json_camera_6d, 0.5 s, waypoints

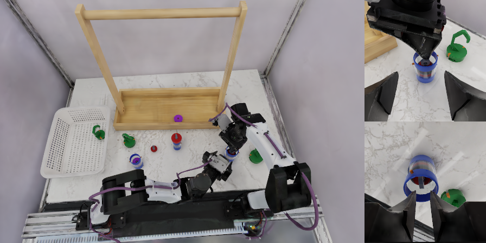R 224 112 929, -16 34 92, 69 -63 36, 21. L 169 151 869, 63 -65 42, 78 54 -31, 68. Camera 965, -1 -50 -87
{"right": {"position": [0.224, 0.112, 0.929], "rotation": [-0.708, -0.693, 0.135, 0.688, -0.633, 0.356], "gripper": 0.021}, "left": {"position": [0.169, 0.151, 0.869], "rotation": [0.025, -0.525, -0.851, 0.778, 0.545, -0.313], "gripper": 0.068}}

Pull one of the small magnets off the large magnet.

{"right": {"position": [0.225, 0.131, 0.955], "rotation": [-0.763, -0.639, 0.101, 0.621, -0.680, 0.388], "gripper": 0.021}, "left": {"position": [0.169, 0.151, 0.869], "rotation": [0.025, -0.525, -0.851, 0.778, 0.545, -0.313], "gripper": 0.068}}
